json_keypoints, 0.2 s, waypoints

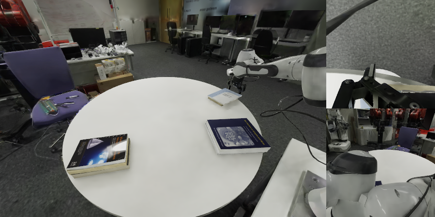R 593 -569 12, 5 -15 -99, -99 14 -7, 87. Camera 228 464 562, 63 -50 -60, -64 -77 -3
{"arm": {"points": [586.3, -551.7, 130.4, 645.4, -577.2, 15.8, 539.6, -561.6, 7.9]}}

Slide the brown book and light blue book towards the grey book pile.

{"arm": {"points": [588.0, -538.2, 131.3, 647.9, -555.7, 15.5, 541.7, -540.1, 8.2]}}
